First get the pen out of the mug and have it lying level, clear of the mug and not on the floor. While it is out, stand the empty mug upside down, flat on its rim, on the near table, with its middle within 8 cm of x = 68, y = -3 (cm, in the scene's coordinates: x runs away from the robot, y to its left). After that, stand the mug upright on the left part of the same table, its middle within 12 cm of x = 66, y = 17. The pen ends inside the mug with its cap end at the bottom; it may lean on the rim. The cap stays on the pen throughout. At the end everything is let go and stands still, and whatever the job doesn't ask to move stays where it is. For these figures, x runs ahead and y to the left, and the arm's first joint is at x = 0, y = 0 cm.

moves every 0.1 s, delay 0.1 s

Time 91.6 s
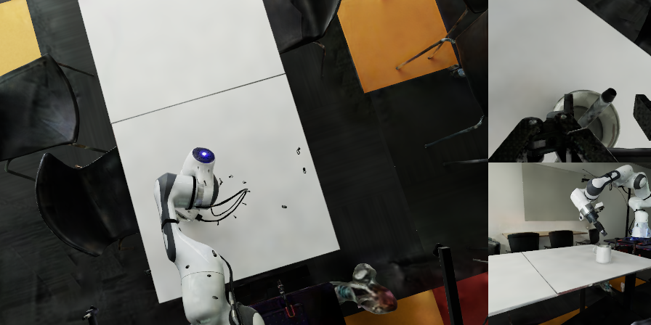C585 R437841236464578449416496553060e485744163

R509480494497500496500
R509491493497500496500
R509496493497499496500
R509496493497499496500
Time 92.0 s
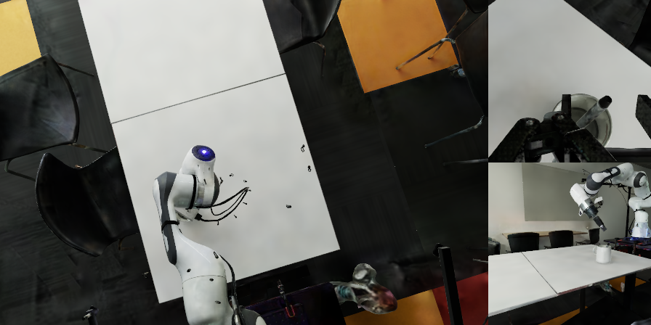C585 R437837237464578449416496554060e486742162

R508496494497499496500
R506496496498500497500
R504496498
R502497499
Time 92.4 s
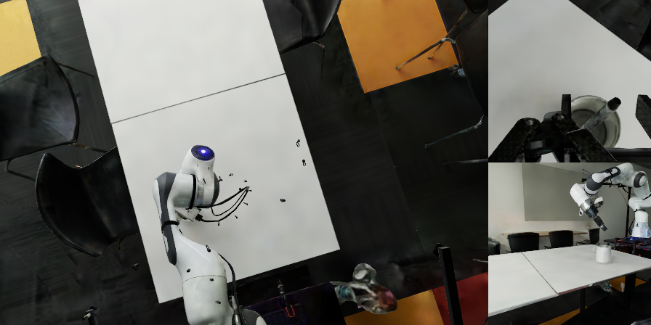C585 R439837235467578447415500553060e486742162

R501497499
R500498500
hold
hold
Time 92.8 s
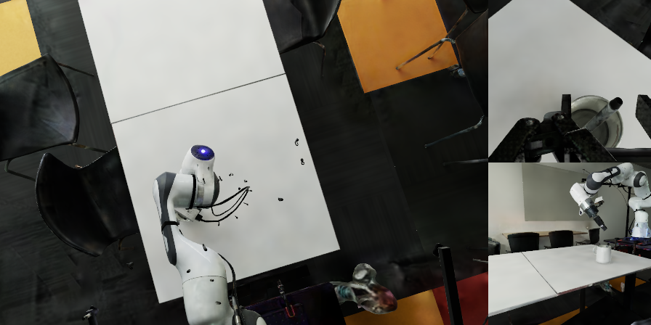C585 R439836235467578446415501553060e486741162

hold
hold
hold
hold
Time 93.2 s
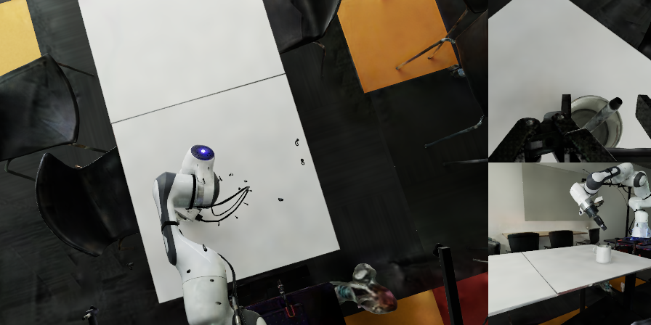C585 R439836235467578446415501553060e486741162

hold
hold
hold
hold
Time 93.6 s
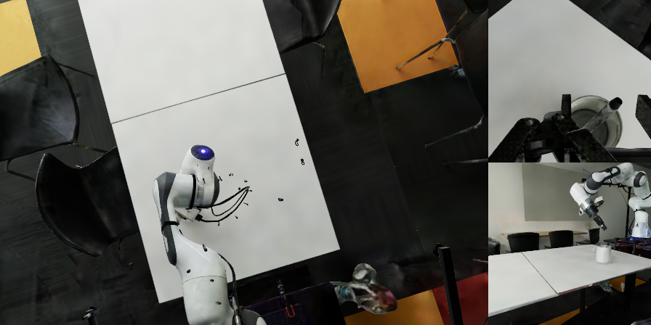C585 R439836235467578446415501553060e486741162

hold
hold
hold
hold
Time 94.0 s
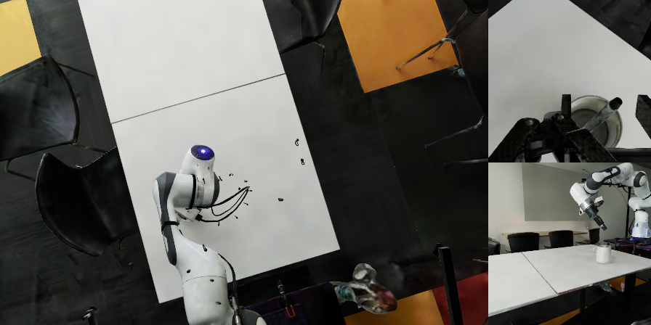C585 R439836235467578446415501553060e486741162

done
